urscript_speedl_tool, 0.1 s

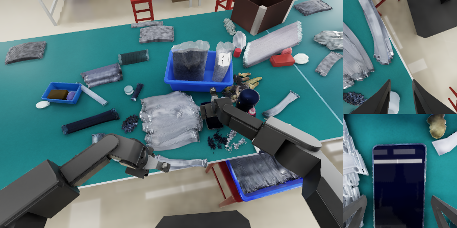R 178 768 482, -5 93 35, 99 0 15, 96. L -120 646 176, 11 99 2, -29 6 -95, 32. Base. Camera 795, -4 85 53, 100 4 0

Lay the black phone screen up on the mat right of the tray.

speedl(in_tool([-0.008, -0.002, 0.023, 0.00, 0.00, 0.00]), a=5) # right
rq_move(8) # right
speedl(in_tool([0.000, 0.000, 0.000, 0.00, 0.00, 0.00]), a=5) # left
rq_move(173) # left
set_base([0.000, 0.000, 0.00])
